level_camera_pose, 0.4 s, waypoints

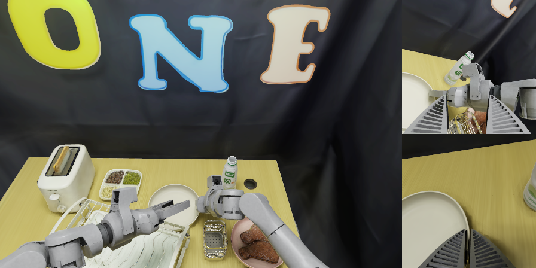R 25 933 632, -27 80 54, 96 23 14, 5. L -48 710 474, 67 41 63, 72 -58 -38, 64. Camera 963, 2 66 75, 100 -3 0
R506733408473580554596523514005 L488677368567541563572442462064

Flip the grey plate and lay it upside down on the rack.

R507734408474580554597522514000 L488677369566541563572442461065
